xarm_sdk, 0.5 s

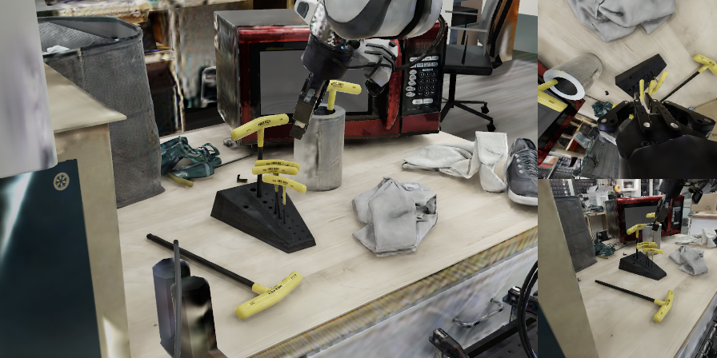R 512 121 183, 32 13 -94, -60 79 -9, 19. Camera -276 772 533, 74 -55 -40, -60 -80 0
arm.set_servo_cartesian([511.6, 121.4, 183.1, -174.3, 19.3, -140.8])
arm.set_gripper_position(182)

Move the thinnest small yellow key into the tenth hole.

arm.set_servo_cartesian([459.6, 167.7, 141.2, -173.2, 23.9, -155.2])
